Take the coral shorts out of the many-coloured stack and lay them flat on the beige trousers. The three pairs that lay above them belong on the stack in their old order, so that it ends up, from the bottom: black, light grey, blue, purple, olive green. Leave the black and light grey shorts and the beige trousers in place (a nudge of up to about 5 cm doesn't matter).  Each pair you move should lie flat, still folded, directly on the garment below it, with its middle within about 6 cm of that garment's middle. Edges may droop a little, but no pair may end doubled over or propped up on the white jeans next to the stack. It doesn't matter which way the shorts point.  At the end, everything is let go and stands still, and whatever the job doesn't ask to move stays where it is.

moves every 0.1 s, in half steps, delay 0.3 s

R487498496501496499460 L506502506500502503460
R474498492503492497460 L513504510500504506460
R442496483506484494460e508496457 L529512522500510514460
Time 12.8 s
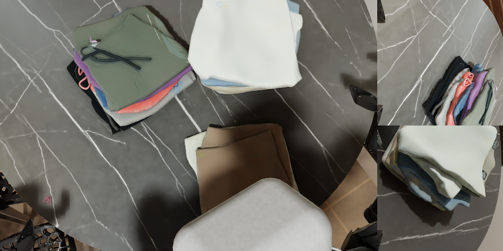C577 R603722334451558565581503558092e593714227 L398722252515558580599496485093e456702155

R417496476510478493460e510494443 L539518532500514520460e508476466
R396496464512472487460 L559524543501520525473e503466456
R382494461512468487460 L567530545499524533483
R365492459514464486467e509488442 L579530554501526534493
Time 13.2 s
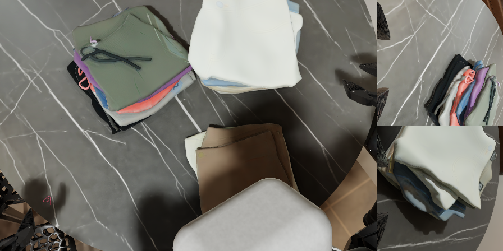C577 R594720332447556564575497566046e593713222 L402724257513558580598506480048e458701153

R359492456515462484481e527480443 L582530556499526533500e470464468
R353494448515460484495 L582528556499528533500e446462470
R352492452515460484500 L583532552498530534500
R358490455515462484500e552482495 L583532555499528533500
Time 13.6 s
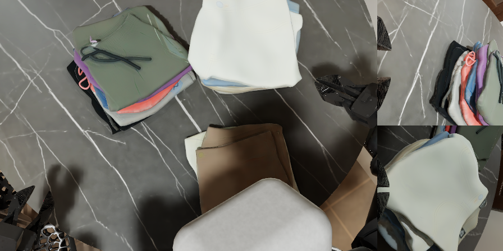C577 R568718325439556556557481580000e594712212 L414729268510561579589530466032e456696147

R362490456515462487500e565482516 L583530558502528532500
R365502453514460486500 L585528559502528532500
R363508460514462486500 L583528558501528531500
R365520473515464487500 L582528559501528531500
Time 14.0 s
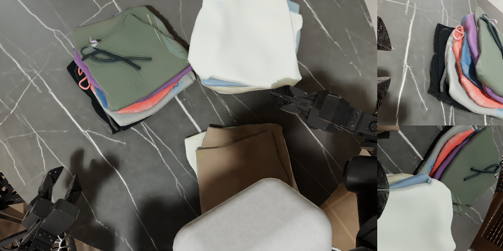C577 R540716317432557546532466588000e600709211 L428736278507564576570551451032e446693147

R372536480514466488500 L580528558501528534500
R382556490511470488500 L582528559501528534500
R388566498513472490500 L583528558501528534500
R394570501511472488500 L580528558502526532500
